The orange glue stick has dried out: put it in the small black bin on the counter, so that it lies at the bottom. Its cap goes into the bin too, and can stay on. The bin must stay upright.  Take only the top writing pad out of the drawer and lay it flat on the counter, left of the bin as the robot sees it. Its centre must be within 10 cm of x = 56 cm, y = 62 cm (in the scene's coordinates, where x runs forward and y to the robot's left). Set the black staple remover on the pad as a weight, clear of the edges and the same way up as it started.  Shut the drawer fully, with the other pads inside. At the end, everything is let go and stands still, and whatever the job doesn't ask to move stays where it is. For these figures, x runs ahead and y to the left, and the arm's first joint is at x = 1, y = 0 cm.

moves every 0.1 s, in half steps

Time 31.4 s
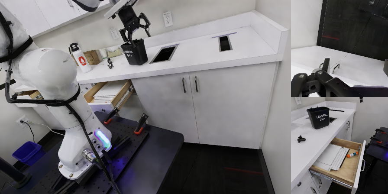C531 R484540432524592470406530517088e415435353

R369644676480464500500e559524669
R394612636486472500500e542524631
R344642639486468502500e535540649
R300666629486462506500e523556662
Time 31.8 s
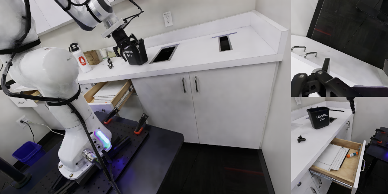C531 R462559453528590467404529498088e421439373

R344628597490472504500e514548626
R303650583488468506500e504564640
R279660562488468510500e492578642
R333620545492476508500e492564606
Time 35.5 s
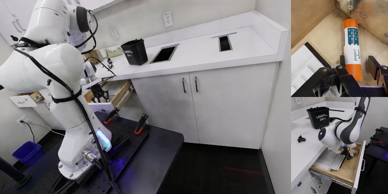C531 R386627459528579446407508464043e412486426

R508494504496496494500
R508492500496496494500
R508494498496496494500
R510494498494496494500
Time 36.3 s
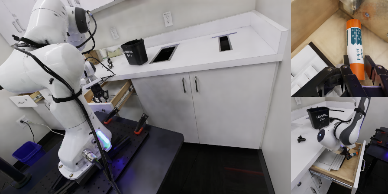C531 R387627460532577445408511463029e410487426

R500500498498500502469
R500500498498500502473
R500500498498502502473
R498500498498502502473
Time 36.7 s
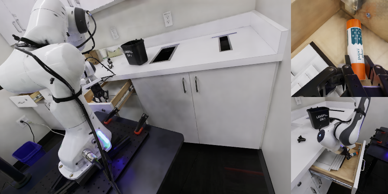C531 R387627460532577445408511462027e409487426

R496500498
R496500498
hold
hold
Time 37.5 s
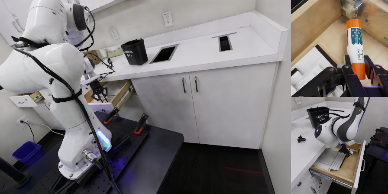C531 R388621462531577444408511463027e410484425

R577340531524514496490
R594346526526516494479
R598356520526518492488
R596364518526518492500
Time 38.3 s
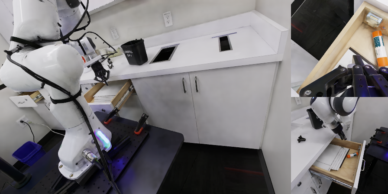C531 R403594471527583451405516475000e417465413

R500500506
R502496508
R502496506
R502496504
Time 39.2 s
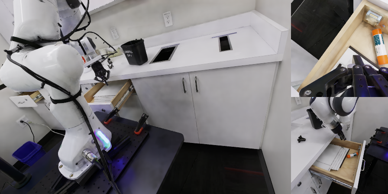C531 R402594472527584452404517476002e417466414

R462538475496494500540
R460542473494494500540
R451556467494492502530
R447564467494490502521
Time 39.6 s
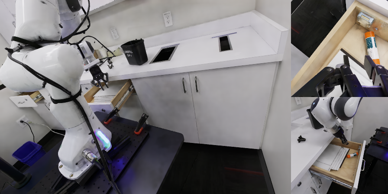C531 R396599468527582449405515473036e416468416

R456556475496492502512
R454562475496492504500
R450568477496490504500
R458560483498492504500
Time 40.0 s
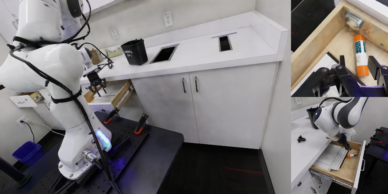C531 R390605463528580447406513470043e414472418

R462568489498492504500
R468574495498492504500
R480580504498494504500
R490584510500494504500
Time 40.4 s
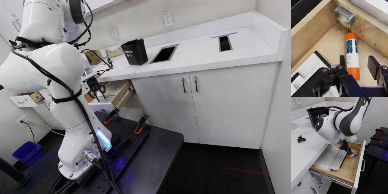C531 R385615460529578445407510466043e412478422

R498582514
R504576516
R504560516
R504546514
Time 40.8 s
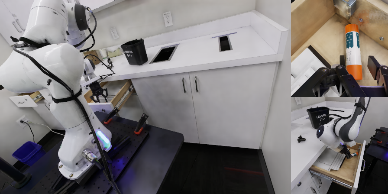C531 R386623460528578444406509466043e412484425

R502534514
R502526514
R502520512504496500500
R502518512504496500500
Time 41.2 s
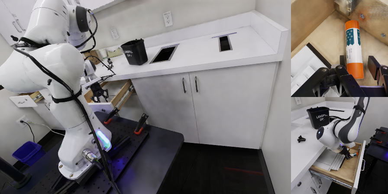C531 R386625460528578444406509466043e412486426

R502518510
R502518510
R502518508504496500492
R502516508504496500492
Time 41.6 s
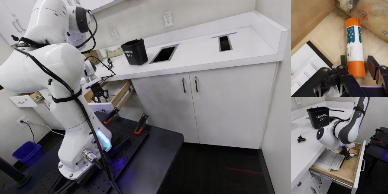C531 R386626461528579445407510466038e411487426

R502510504502496500460
R502504504500498500465
R500500502500498502469
R500500502500498502473
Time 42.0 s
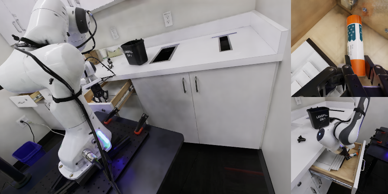C531 R386627461529579446407510465027e410487426

R500500500500500502473
R500500500500500500473
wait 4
R494490504
R486480508
R478460516
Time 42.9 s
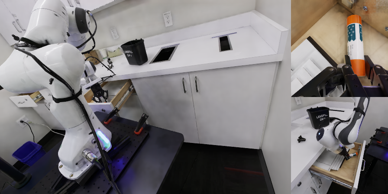C531 R385627463529580447407510464027e410487426

R472442520
R482398524
R494360522
R526342520502508500490
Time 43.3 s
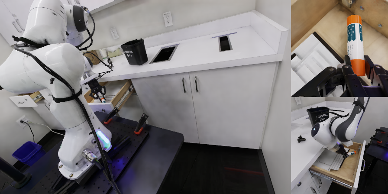C531 R383620467530580448408511463027e409485425

R554338519508514500490
R580346513514518500490
R596356504514520500490
R600362498514520500490
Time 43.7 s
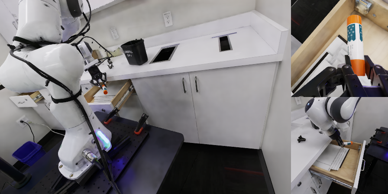C531 R395597477528585454405516471027e414470417

R596368496516518500490
R592370498518518500490
R588372499520518500490
R586374503522518500490
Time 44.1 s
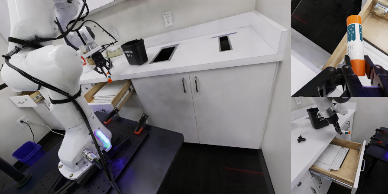C531 R408581481526588460404519480027e419460409

R588376505522518500490
R590380506522518500490
R590382508522518500490
R588386513522520500490
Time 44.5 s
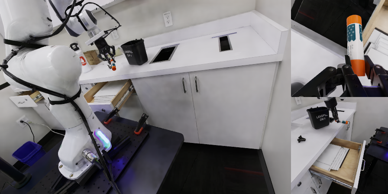C531 R425561487525592470403523492027e422451398

R588388519522520500490
R585392531522520502490
R583396545524520502490
R581406563526520502490
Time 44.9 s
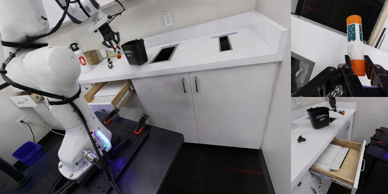C531 R438547493524594478403526502027e423447392

R581414575526520502490
R567432577522518504490
R555450579518516504490
R547464581516514504490
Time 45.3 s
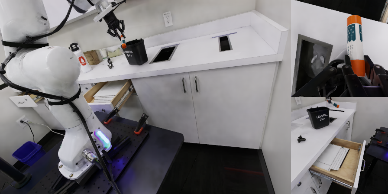C531 R452534505525596490405526514027e426448393

R529484562510512504490
R529488566510512504490
R531490573512514502490
R535486579512516502490
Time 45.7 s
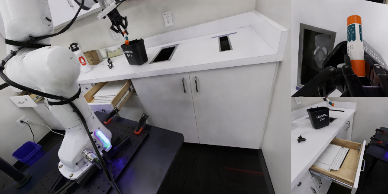C531 R457531514523597495405524519027e428452398

R529488564510514500490
R527492560508512500490
R521496554506512500490
R517496548506512500490
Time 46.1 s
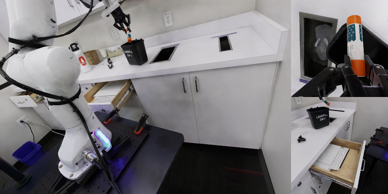C531 R461530523523597500405522524027e431457404

R513498542504510498490
R511498532502510498490
R510498526500510498490
R508498520500510500490
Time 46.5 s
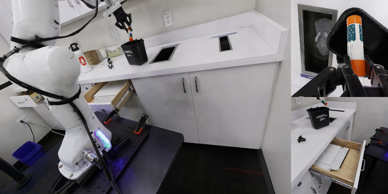C531 R463530529523597502406522526027e431461407

R508498516500510500490
R508498514500510500490
R508498512498508498490
R504498506498508498490
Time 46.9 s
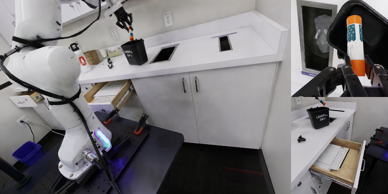C531 R464530532523597504406521528027e432464410

R502498500496508500490
R500498496496508500490
R500498492496508500490
R500498492496506500490
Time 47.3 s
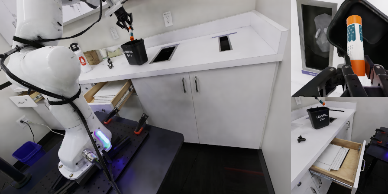C531 R465529533523597504407521528027e432465411

R500500490496506500490
R500500494
hold
hold
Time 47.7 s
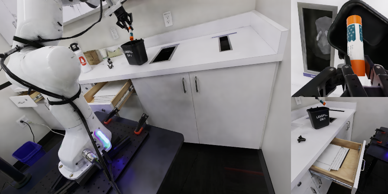C531 R465529532523597502407522530027e432465411

hold
hold
hold
hold
R500524502498504492490
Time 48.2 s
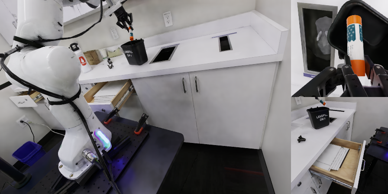C531 R465530532524597502408522531027e432466412

R502548506498506486490
R500576506498506486490
R498596506498502492490
R500574506
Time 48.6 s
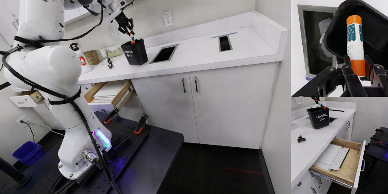C531 R464537533529596498410528533027e431468414

R504574504
R506576502
R504558500
R502568500
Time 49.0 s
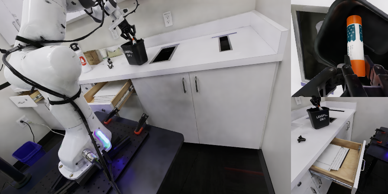C531 R465549533530595498410529533027e431471415

R502576500
R500560500
R502564498
R502566500
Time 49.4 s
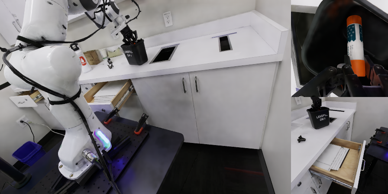C531 R465559533530595498410529533027e432473417

R502572500
R502576500
R500566498
R500552500
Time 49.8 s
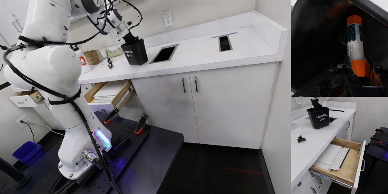C531 R465570534530595497410529532027e433476419

R500532500
R500518500
R500510498
R500506498
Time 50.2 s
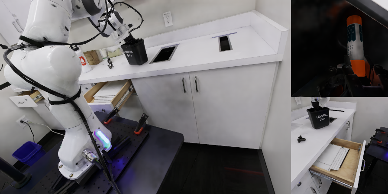C531 R465572534530595498410529532027e433477419

R500504498506500500514
R500504498506500500513
R500504498504500500513
R500504496504498500506
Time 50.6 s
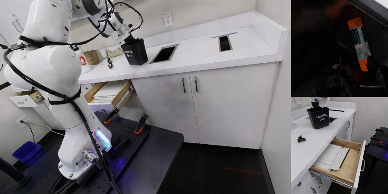C531 R465573534530595498410529533040e433477419

R500502494
R500500492
R500496492
R500492492
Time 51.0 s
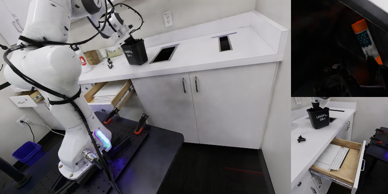C531 R465574534530595500410529533040e433477419

R500492496
R500496498
hold
R498462500
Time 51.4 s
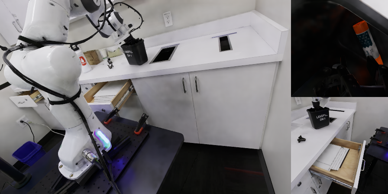C531 R465572533530595500410529533040e433475418

R498420502
R496382500
R494360496
R490354494496500504500
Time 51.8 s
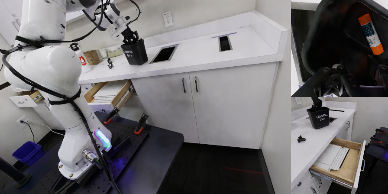C531 R466560534533595502411530534040e432471415

R488358494494498506500
R488406496494498508500
R486452500494496510500
R486490502494496510500
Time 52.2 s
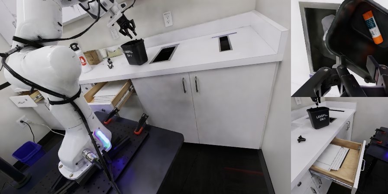C531 R466541533534594502412531535040e430466412

R486508504494496510500
R486510504494496510500
R486510506494496510500
R490508508496498508500
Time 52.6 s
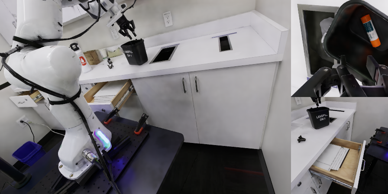C531 R465542532531595500410530533040e431466412

R496502512
R500498512
R502494508
R502494504
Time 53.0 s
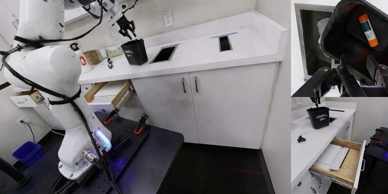C531 R465542533530596499410528533040e431468414

R500496500
hold
hold
hold
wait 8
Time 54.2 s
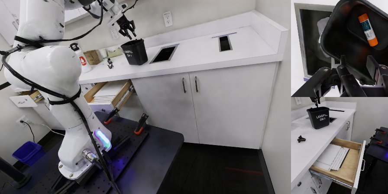C531 R465542533529596500410528533040e431468414

hold
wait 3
R472496508504496502500
R442496515506490504500
R416496525508486506500
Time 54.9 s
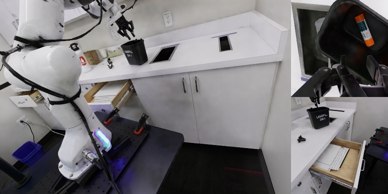C531 R461542534528596501409527531040e430468413

R430498521508490504500
R428498523508488504500
R426500525510488506500
R416500529512488508500
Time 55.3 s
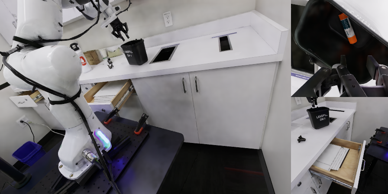C531 R449541537526596506406523526040e428466413

R434500523510490506500
R430500523508490506500
R426502527510488506500
R413504531512486508500
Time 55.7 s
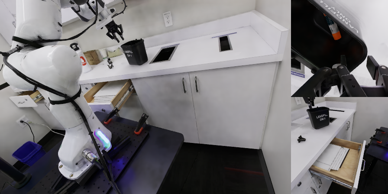C531 R438541540522597511404520520040e426466413

R432504525510490506500
R432510523508488506500
R430514527510488506500
R417520531512486508500
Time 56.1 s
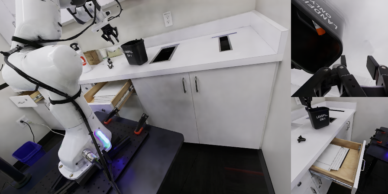C531 R428542543519597515403517516040e424465413

R436518525510488508500
R436530527508488508509
R435538531510488508509
R425548535510486508507
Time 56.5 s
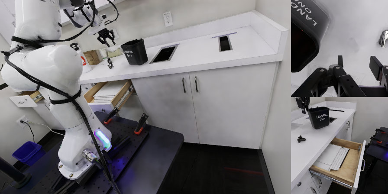C531 R418545545515597519401513510049e422465413

R439542531508488508500
R441552533508488508509
R443558535510486508509
R439568539512484508508
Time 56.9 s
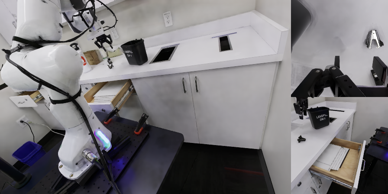C531 R407553548509597524400509504058e421468415

R453556533510486506500
R453560533510486506508
R451562537510484504508
R449568539512482504506
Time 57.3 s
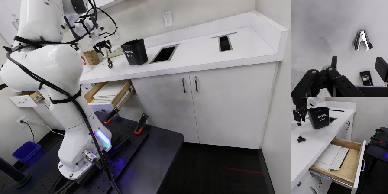C531 R399561550504596527400504499066e420471418

R457558535510484502500
R471558536510486502500
R483552536510488502500
R491548538510488502500
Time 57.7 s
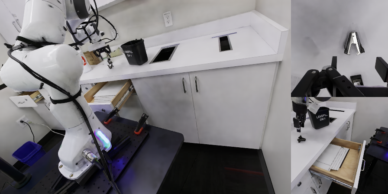C531 R394568552500595530400502494066e420475420

R495544536508488500500
R497538536508490500500
R499530536508492500500
R499526536508492500500
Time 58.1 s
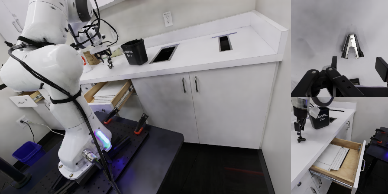C531 R392574553498595531400501491066e420478422

R499524534508492500500
R499524534506492500500
R499524534506492500500
R501520532506494500500
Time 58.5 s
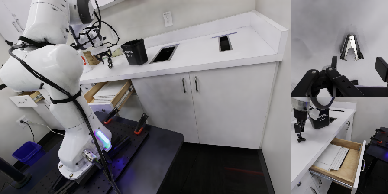C531 R391576554497595532401500489066e420480423

R503516530506494500500
R504512528506496498500
R506508528506496498500
R504506526506496498500
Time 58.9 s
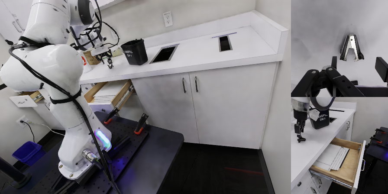C531 R391577555496595532401500489066e420481423

R504508526506496498500
R504508522504496500500
R502508516
R502504510
